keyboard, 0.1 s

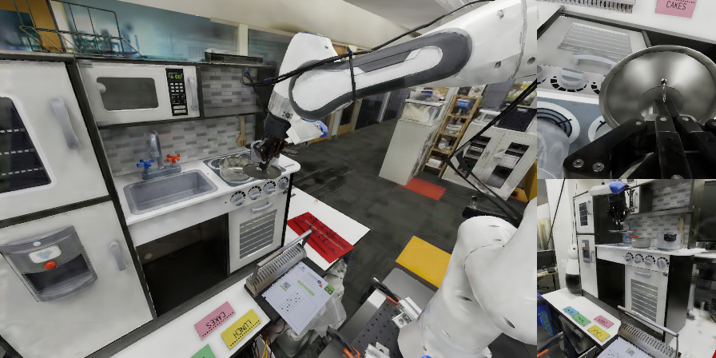R 3 276 586, -26 96 15, -65 -6 -75, 3. Camera 907, 3 48 88, 100 -6 0

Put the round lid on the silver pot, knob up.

> a9 r5 w10 e1 x3
